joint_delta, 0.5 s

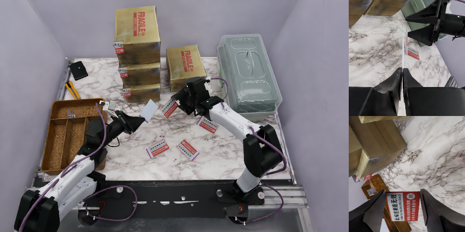R joints 33 97 70 -16 2 73, 378 -21 142, 62 37 -69, -40 -60 -69, 52. L joints -19 49 16 27 21 -42, 261 134 179, 77 -64 -10, -40 -59 70, 0. Camera -133 -19 982, 46 1 -89, 4 -100 1

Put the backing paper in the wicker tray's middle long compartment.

R516468369722625581494 L665338594070577628499
